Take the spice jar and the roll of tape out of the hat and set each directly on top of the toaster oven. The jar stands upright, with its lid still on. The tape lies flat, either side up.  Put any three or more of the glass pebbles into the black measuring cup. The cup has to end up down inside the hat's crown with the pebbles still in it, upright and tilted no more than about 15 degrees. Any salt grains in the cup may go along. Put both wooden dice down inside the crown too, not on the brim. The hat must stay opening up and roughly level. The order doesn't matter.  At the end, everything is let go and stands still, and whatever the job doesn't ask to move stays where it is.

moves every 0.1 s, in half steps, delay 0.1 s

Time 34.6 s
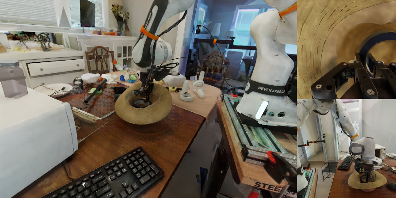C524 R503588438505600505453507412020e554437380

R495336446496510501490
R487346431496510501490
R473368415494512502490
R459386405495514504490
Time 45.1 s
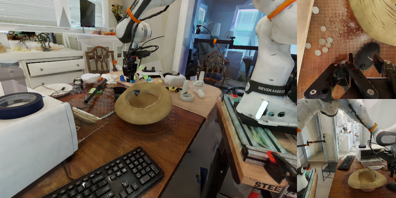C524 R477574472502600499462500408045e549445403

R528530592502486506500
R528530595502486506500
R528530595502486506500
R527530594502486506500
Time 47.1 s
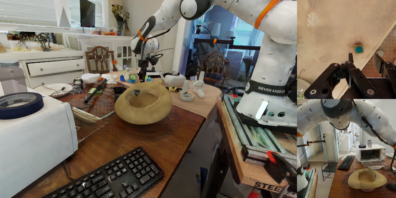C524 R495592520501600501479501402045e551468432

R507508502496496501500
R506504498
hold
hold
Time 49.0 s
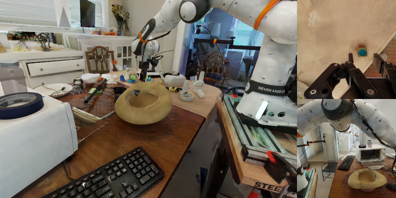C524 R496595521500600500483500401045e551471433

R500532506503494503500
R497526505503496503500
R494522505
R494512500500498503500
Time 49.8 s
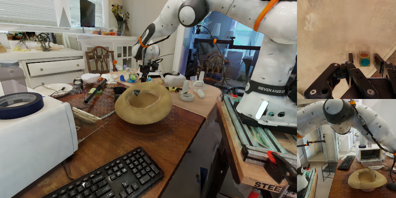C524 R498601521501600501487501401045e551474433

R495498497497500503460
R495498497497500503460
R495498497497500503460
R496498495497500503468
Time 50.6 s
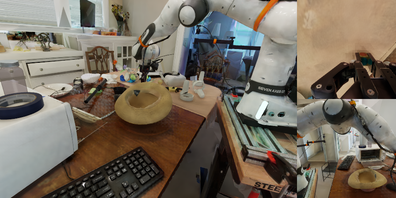C524 R497601521500600500487500401019e551474434

R503498497
R503498497
R503498497
R503498497
R503498497
R504498499
R504498499
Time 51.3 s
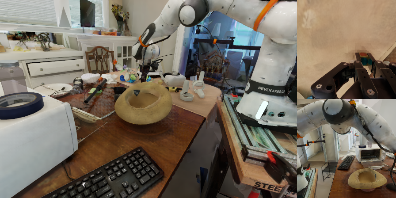C524 R497601520500600499487499401019e551474434

R504498499
hold
hold
hold
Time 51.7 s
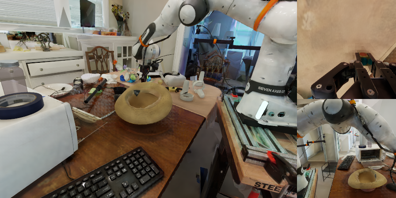C524 R497601520500600499487499401019e551474434

hold
hold
hold
R502488496497500497490
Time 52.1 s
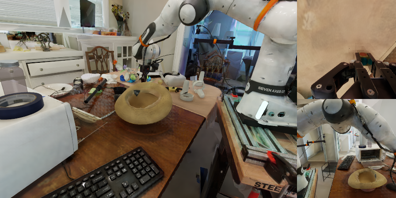C524 R497601520500600499487499401019e552473434

R506474492
R507434478496502495490
R508396466496504495490
R506384431496512495490
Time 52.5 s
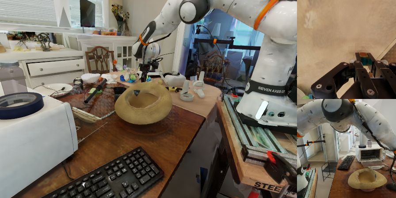C524 R497597520500600500487500401019e552470433

R502386400497518497490
R506410380497522497490
R511434379497522497490
R515448390497522497490
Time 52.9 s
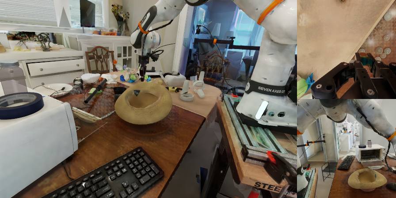C524 R494582508500600499483499402019e552456424

R517456405500522497490
R516454412502522499490
R512452417502522499490
R508450415502522499490
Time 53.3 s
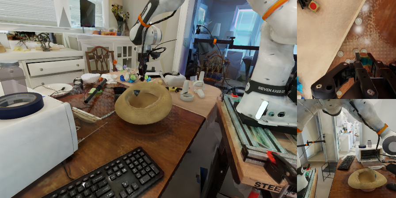C524 R495577492501600498475498403019e553445414

R507448417503522500490
R505446418503522500490
R504446419503522500490
R504446419503522500490
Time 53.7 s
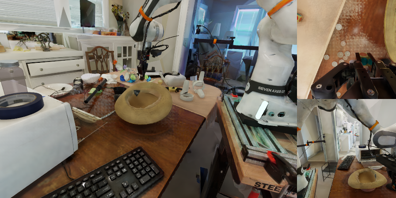C524 R495571478501600498468498405019e556437405

R504446422503522500490
R502446424503522500490
R501446422503522500490
R498444425503522500490
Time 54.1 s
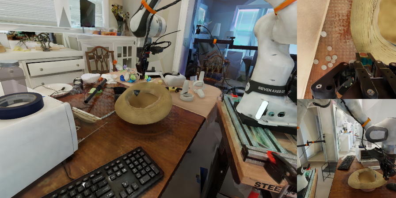C524 R495565464502600498462499408019e561430398

R496446423504522502490e553452469
R495446425503522503490e556454472
R493448426503522503490
R492456424502524506490
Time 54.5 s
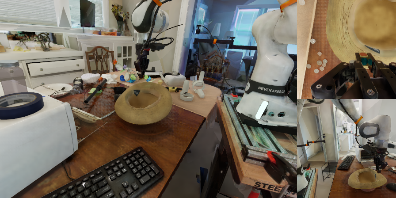C524 R494560450502600498456499410019e567424392

R488466423504524505490
R486474424505524506490
R485500431505524506490
R483522438504522507490
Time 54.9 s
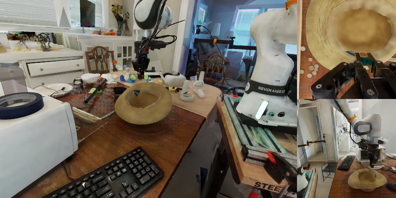C524 R493557436501600499449499414019e572420388

R482536449502522506490
R481556463501520504490
R480574480501518504490
R478586493503516503490
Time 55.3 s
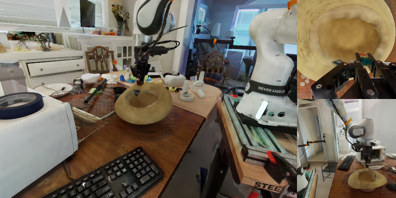C524 R493563425499600499444498417019e572420385

R478598509504514502490
R478602517504510502490
R476602524501506502490
R470602526
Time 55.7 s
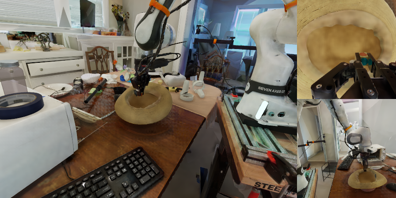C524 R495576421499600500441499419019e565426383

R466596528
R463586527
R464576526503506503490
R463558525501506504490
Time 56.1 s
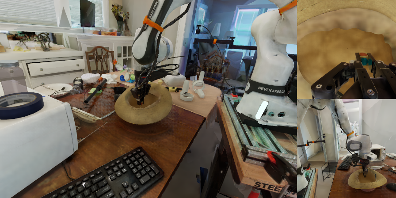C524 R495588422499600500441499419019e557433384

R465550523e461548516
R466542522
R469538522
R470536524
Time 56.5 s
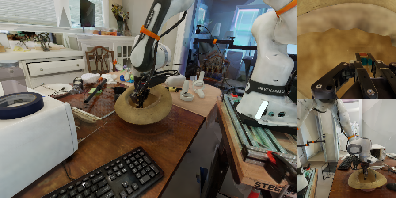C524 R494594422499600500441500420019e553438385

R472534522
R470532521
R477526520500504500490
R483520517497504497490
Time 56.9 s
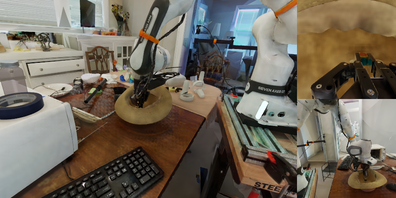C524 R494597422499600500441500420019e551439386

R483516517499504498515
R482514516499504498515
R480512517499504498515
R480512517499504498508
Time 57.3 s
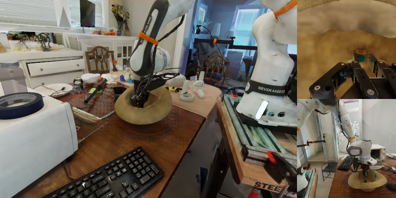C524 R495598422500600500441500419030e551440386

R480512517
R480512517
R482510516
R485508513
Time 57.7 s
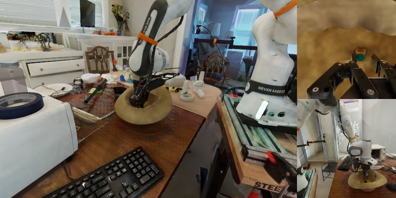C524 R494598423500600500440500420034e550441386

R490506506
R494502500
hold
R502496496
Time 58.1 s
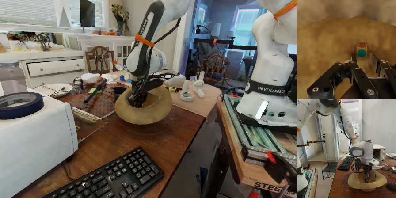C524 R492600424500600500439500421034e549443386

R503496497
R503496497
R504496499
R504496499
R504496499
R504496499
R504496499
R504496499
R504496499
R504496499
R503496497
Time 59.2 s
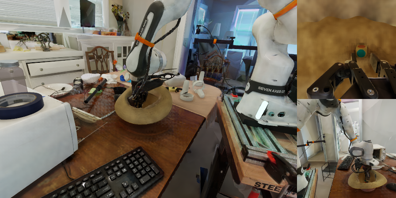C524 R492600424500600500439500421034e549443385

R502496499
R500496500
hold
hold
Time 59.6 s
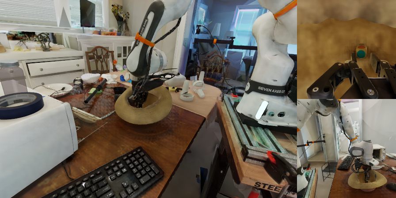C524 R492599424500600500439500421034e549443385

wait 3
R504490499499500498500
R511478498499500496500
R511468498
R509460495
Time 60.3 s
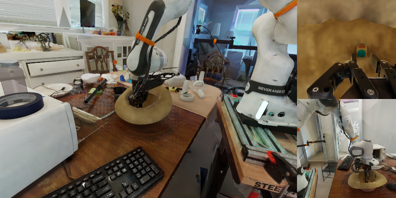C524 R493598424501600500439500421034e550442385

R506424495
R506390495
R507362496
R509346492
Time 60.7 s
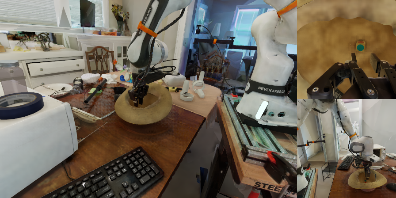C524 R492588425501600500441501419034e555436383

R517344501497500497500
R522348510497496497500
R530366543499484498500
R532382570500474500500
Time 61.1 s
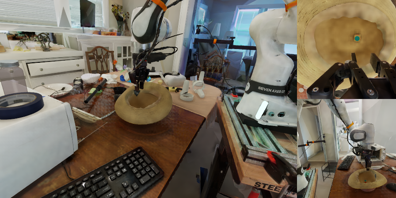C524 R493566427501600499443500418034e568423384

R534420587501468502500
R532452594503464503500
R531484593503462503500
R528504592504462502500
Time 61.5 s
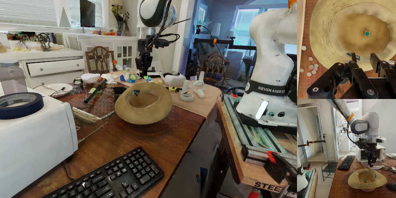C524 R498554438499600498456498410034e577417390

R525518592506462500500
R521528593506462500500
R514534589506464500500
R510540593506466500500
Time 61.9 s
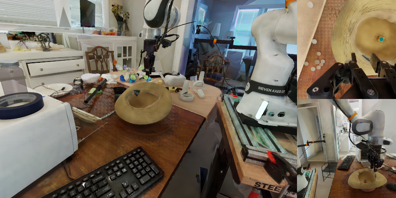C524 R504556451499600498474498403034e577417394

R508544597506464500500
R504542598506466500500
R504544601506466500510
R503546604507464502510
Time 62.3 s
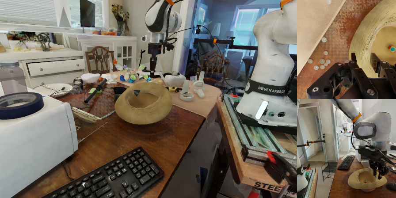C524 R510560462499600497491497400035e574420399

R502546602507466502508
R503548604507466499500
R505548605507464499500
R504548601506466500500
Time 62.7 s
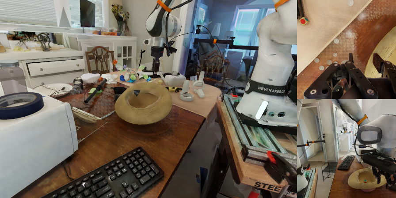C524 R514565474499600498509498400044e570423405

R505550602506466500500
R506552604506464500500
R505550602504466499500
R505552602504466499500
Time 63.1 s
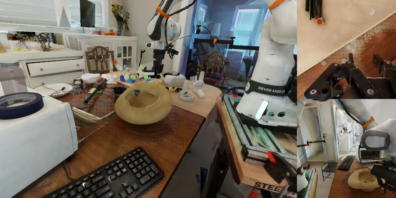C524 R518570486499600499526499403044e568428412

R506554604503466500500
R505554600503466500500e483560574
R505558600503466500500
R506560601503466500500
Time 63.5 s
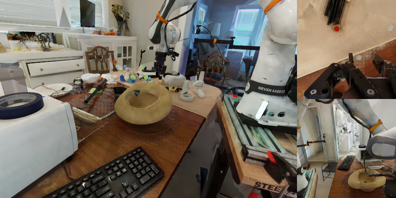C524 R522574498499600499542500409044e566433420

R505560600506466500500
R499550578504476499500
R493558559504482499500
R487562543504488499500
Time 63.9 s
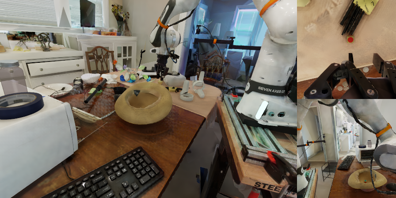C524 R526580509498600500554501416044e566439428

R484566533504490499500
R487566530504492499500
R488560529503494500500
R488552529
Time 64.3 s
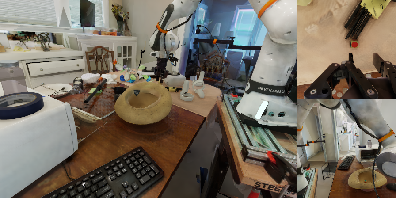C524 R526586511499600500558501419044e565443431

R488546529
R487542528503498500500
R487536525
R490532516502498499500
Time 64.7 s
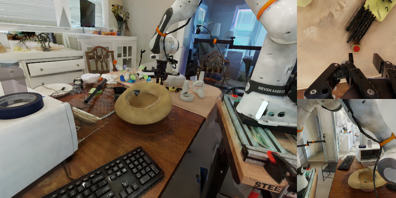C524 R526589513499600500559500419044e564446433

R492526509499498498500
R494524508
R492522509
R492520509
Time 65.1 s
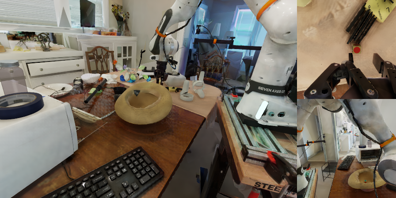C524 R526591513500600500560500420044e563447434

R492520509
R492520509
R492520509
R492520509
R495516510
R498508507
hold
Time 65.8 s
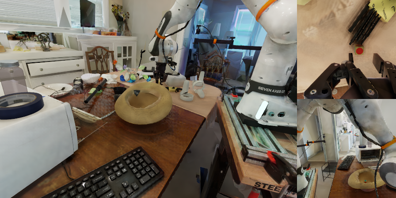C524 R525593514500600499560500420044e563449435

hold
R500496497
R500496494
R500496494
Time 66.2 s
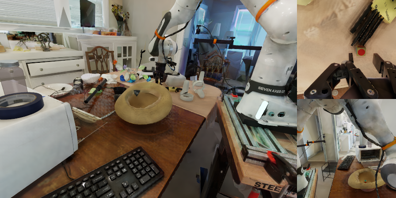C524 R525594515500600499561500420044e563450435

R502496496
R502496496
R502496496
R502496496
R502496496
R502496496
R502496496
R502496496
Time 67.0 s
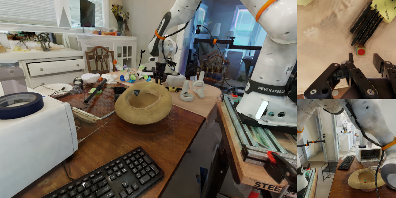C524 R525594515500600499560499420044e563450435

R502496496
R502496496
R502498496
R502498496
hold
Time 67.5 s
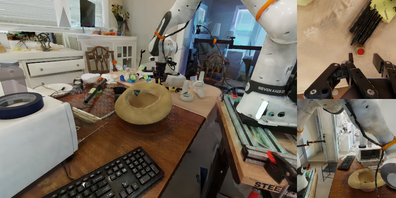C524 R525593514500600499560499420044e563450435

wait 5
R498512510503500500500
R495520515506500500500
R495532515
R495542518
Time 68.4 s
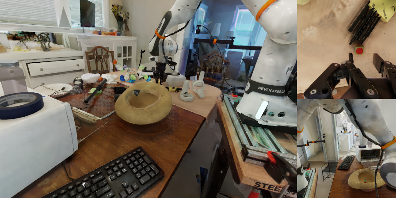C524 R525593514500600499560499420044e563450435

R493550517
R492550518
R489546521
R487542522
